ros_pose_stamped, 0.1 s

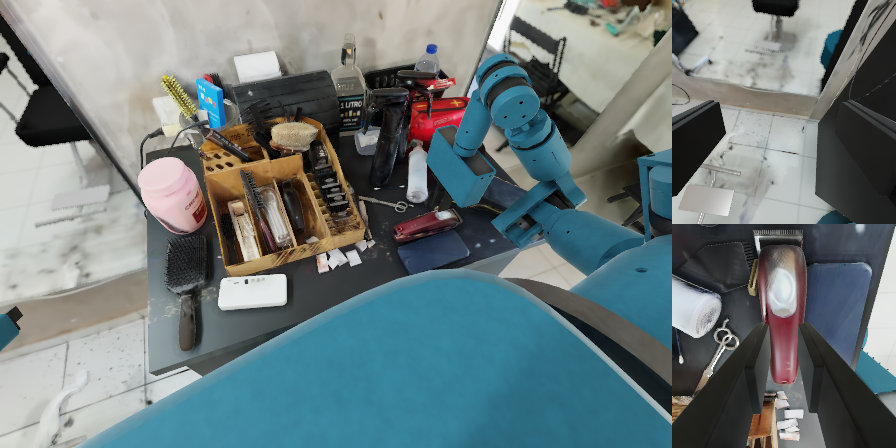R 329 -474 102, 0 -1 -100, -98 18 0, 18. L 544 420 43, 77 -1 -64, -1 -100 1, 72. Base. Head -30 54. Camera 53 -31 650, 50 -31 -81, -50 -87 2
right_pose: {position: {x: 0.3290, y: -0.4743, z: 0.1021}, orientation: {x: 0.640, y: -0.768, z: 0.002, w: 0.002}}
right_gripper: {position: 0.0178}
left_pose: {position: {x: 0.5437, y: 0.4203, z: 0.0429}, orientation: {x: 0.906, y: -0.002, z: 0.423, w: 0.005}}
left_gripper: {position: 0.0720}
base: {forward: 0.0000, left: 0.0000, turn_left: 0.000}
head: {pan: -0.523, tilt: 0.941}

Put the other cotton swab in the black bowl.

right_pose: {position: {x: 0.3359, y: -0.4746, z: 0.1031}, orientation: {x: 0.635, y: -0.773, z: 0.002, w: -0.006}}
right_gripper: {position: 0.0167}
left_pose: {position: {x: 0.5438, y: 0.4201, z: 0.0428}, orientation: {x: 0.906, y: -0.002, z: 0.423, w: 0.005}}
